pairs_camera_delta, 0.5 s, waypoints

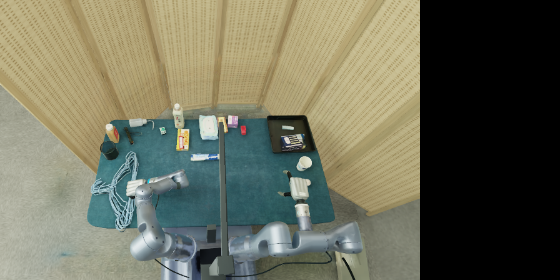R 379 224 1254, -61 -10 78, 28 -96 9, 94, tips -15 71 149, -13 156 149, -25 78 87, -35 84 69, -49 88 54. L -411 271 1344, -31 30 90, -94 3 -34, 0, tips -13 90 114, 0 100 154, 12 71 98, 28 78 86, 43 81 74. Camera 1413, 2 -49 -87

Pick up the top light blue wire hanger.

L: position x=+2 y=+25 z=+46 rotation rx=-0.2 ry=+1.2 rz=+1.9 thumb thumb_x=+0 thumb_y=+0 thumb_z=+1 index index_x=+0 index_y=-1 index_z=+0
